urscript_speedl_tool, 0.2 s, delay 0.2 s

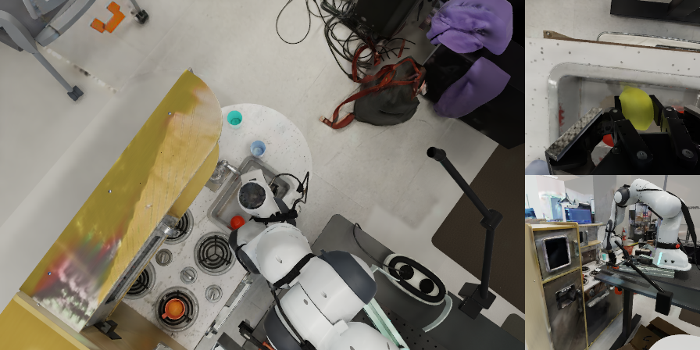R 11 1493 133, 12 99 0, -47 6 -88, 40. Camera 1562, 0 99 15, 100 0 0

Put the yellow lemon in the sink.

speedl(in_tool([0.000, 0.002, 0.020, 0.02, -0.02, 0.07]), a=5)
rq_move(254)
